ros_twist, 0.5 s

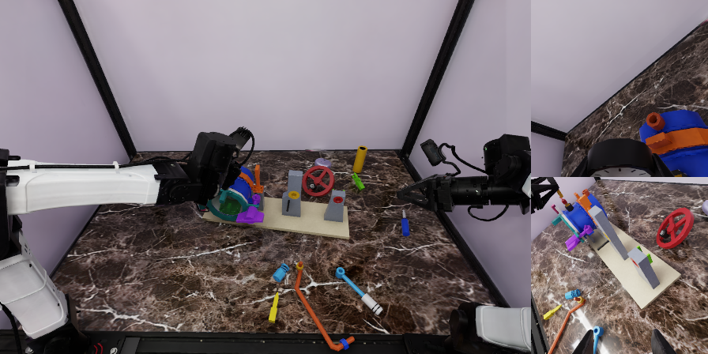R 262 -328 217, 45 76 -47, 67 -63 -39, 42. L 380 106 235, 95 0 -32, -21 -76 -62, 45. Camera -173 -25 634, 76 3 -65, 2 -100 -2

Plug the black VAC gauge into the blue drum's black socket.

right_twist: {linear: {x: 0.000, y: 0.000, z: 0.000}, angular: {x: 0.00, y: 0.00, z: 0.00}}
right_gripper: {position: 0.042}
left_twist: {linear: {x: -0.010, y: -0.012, z: -0.026}, angular: {x: -0.07, y: -0.04, z: -0.01}}
left_gripper: {position: 0.000}
